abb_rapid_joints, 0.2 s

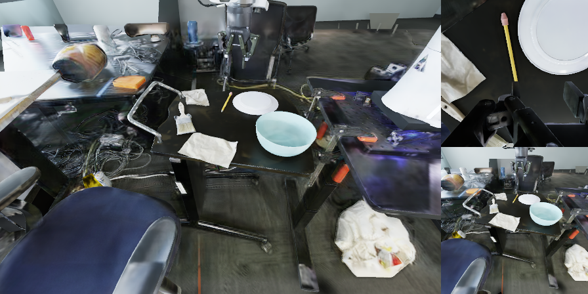R joints 10 21 -27 -133 22 151 -107, 490 -173 164, 2 0 -100, -94 34 -1, 53. Camera 461 485 386, 10 -72 -69, -99 -12 -1
MoveAbsJ [9.5,20.8,-27.0,-133.2,22.0,151.0,-106.8], vmax, fine, tool0;
g_MoveTo 53.0;

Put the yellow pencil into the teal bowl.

MoveAbsJ [6.0,26.5,-23.1,-128.3,24.1,151.6,-113.7], vmax, fine, tool0;
g_MoveTo 52.9;
